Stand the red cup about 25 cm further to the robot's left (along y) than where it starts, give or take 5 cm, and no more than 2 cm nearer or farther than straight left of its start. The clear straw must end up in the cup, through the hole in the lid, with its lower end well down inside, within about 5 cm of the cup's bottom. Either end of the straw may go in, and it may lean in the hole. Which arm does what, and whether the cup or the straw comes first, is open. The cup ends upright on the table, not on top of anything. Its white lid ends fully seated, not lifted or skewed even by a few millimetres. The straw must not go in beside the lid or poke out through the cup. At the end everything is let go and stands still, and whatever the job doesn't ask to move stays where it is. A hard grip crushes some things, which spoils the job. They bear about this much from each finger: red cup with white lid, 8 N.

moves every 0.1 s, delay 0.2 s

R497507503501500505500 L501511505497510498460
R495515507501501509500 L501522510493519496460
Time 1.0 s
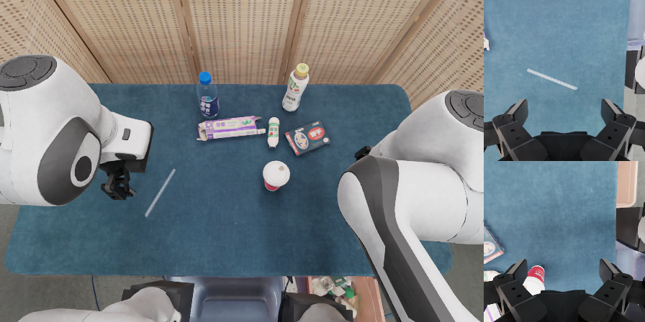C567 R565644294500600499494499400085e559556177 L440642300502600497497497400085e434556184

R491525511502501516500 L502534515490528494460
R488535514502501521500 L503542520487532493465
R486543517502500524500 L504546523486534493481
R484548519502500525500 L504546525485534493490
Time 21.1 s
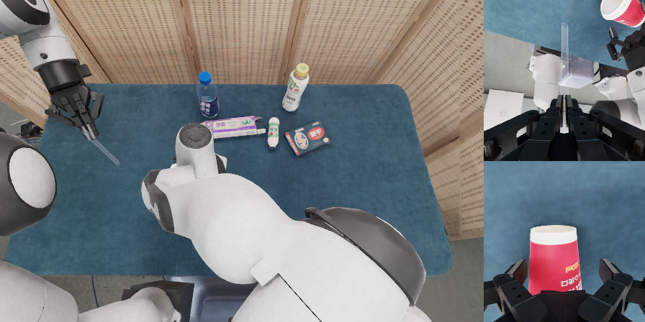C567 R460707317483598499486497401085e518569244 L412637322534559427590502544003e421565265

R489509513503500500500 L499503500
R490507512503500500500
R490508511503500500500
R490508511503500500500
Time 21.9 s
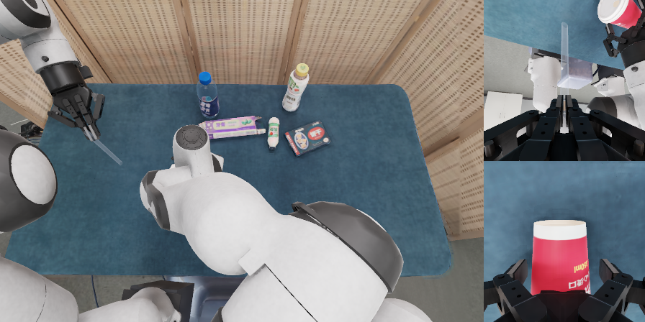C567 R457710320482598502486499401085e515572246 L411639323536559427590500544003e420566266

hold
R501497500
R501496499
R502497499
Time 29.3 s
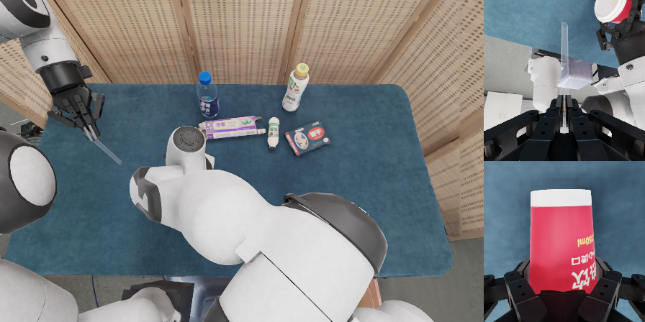C567 R447707322465593506484500401070e518573250 L411639322535559427590500544003e421566266

R515478495505498526500
R512482496505498521500
R511482496505499523500
R509481495505499526500
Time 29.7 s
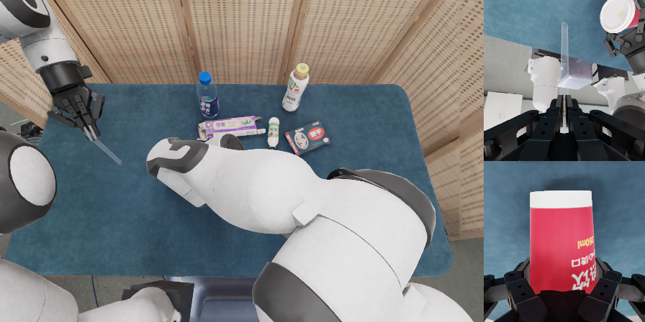C567 R451702322442581508485499401070e530570257 L411639322535559427590500544003e421566266

R509479494506498530500
R513478496507499531500
R515478496507500531500
R515478497507501528500
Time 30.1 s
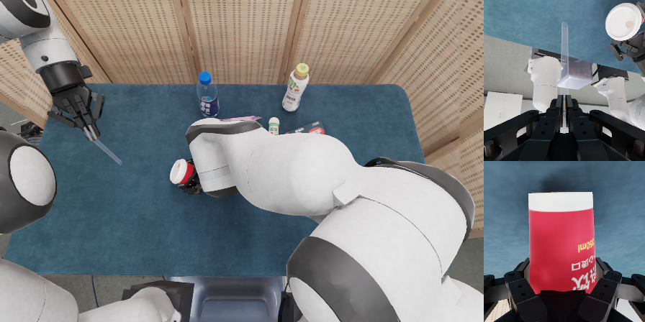C567 R454699321422562509486497401070e539569260 L411639322535559427590500544003e421566266

R514479498507501525500
R511480499507502522500
R508482501507502519500
R505485502506502515500
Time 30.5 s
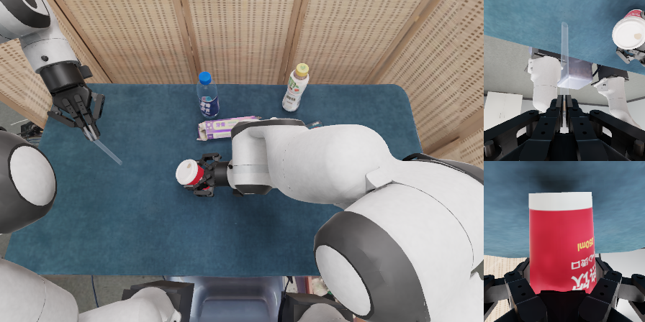C567 R459695319409540510488496401070e546569263 L411639322535559427590500544003e421566266

R503489504506503513500
R500492505505503509500
R499495506505503507500
R498497507504503506500
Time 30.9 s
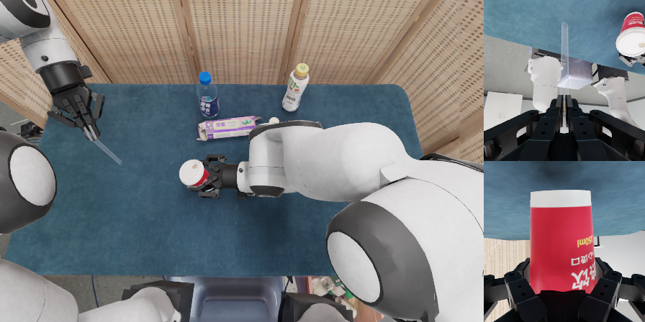C567 R461691318405529510488497401070e549569264 L411639322535559427590500544003e421566266

R498498508504503505500
R499498508504503505500
R499499508504503504500
R499500507504503503500
